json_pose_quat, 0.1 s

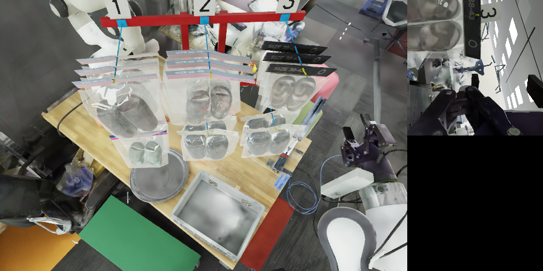R 459 -327 882, 99 -16 4, -7 -16 98, 61. Camera 190 140 1439, 49 -12 -86, -22 -98 1
{"arm": {"position": [0.459, -0.327, 0.882], "rotation": [0.506, 0.563, 0.402, 0.515], "gripper": 0.061}}

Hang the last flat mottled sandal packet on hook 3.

{"arm": {"position": [0.461, -0.327, 0.879], "rotation": [0.506, 0.565, 0.401, 0.514]}}
